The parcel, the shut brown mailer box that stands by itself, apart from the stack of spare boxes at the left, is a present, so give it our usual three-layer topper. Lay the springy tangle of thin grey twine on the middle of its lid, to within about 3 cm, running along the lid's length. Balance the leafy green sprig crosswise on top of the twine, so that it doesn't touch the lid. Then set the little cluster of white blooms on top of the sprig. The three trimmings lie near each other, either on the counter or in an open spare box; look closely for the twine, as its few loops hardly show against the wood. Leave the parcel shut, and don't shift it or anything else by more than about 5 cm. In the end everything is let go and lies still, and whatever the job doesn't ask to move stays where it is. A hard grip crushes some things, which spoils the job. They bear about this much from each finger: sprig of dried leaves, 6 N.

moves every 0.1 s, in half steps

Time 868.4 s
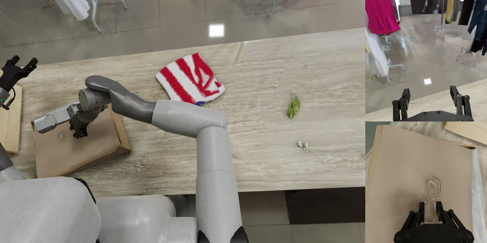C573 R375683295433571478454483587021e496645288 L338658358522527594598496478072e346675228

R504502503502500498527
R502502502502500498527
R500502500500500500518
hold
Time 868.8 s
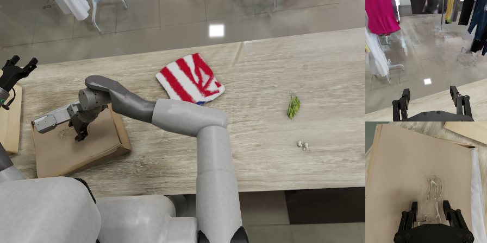C573 R375683295433571479454483587047e497644288 L338658358522527594598496478072e346675228

hold
hold
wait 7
R502480500
R506462501
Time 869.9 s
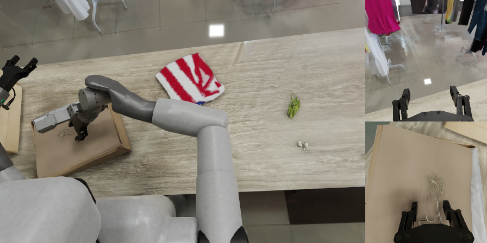C573 R376682295433571478454483587047e498644288 L338658358522527594598496478072e346675228

R521440508502504500500
R534430512502506498500
R573456523500514498500
R608488534498524498500
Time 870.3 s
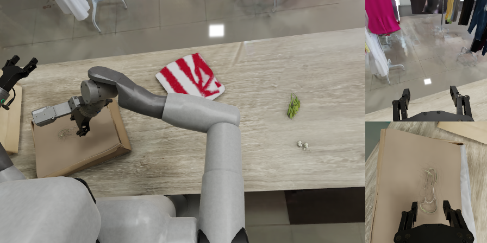C573 R387672299433572484462484591047e507641289 L338658358522527594598496478072e346675228

R628512536496530497500
R628512532498528498500
R629512530496528497500
R629512530496530497500
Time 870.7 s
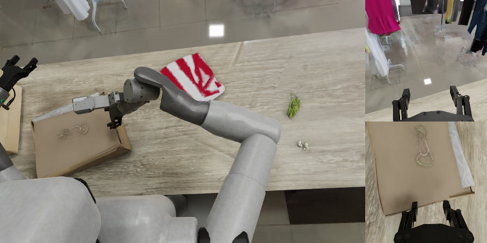C573 R414675306432574497482487597047e531645280 L338658358522527594598496478072e346675228

R629514530496532497500
R631514528496534499500e596514420
R631514526496536499500e589510411
R632516524496536499500
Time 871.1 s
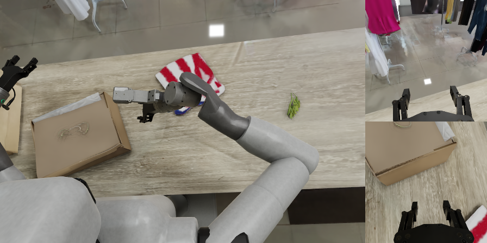C573 R441678312434574512507489599047e550646264 L338658358522527594598496478072e346675228

R632516522496536499500
R632516522496538499500
R633518520496538499500
R635520519496540501500
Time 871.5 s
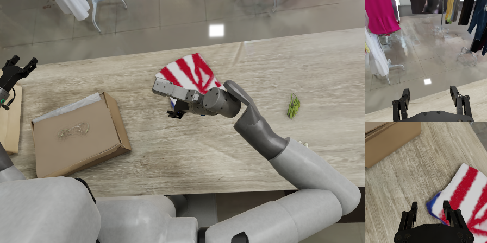C573 R468680318439574528534492594047e565638245 L338658358522527594598496478072e346675228

R635522517496542501500
R636524513496542499500
R637526509496542499505
R639528507494544499505e495272481
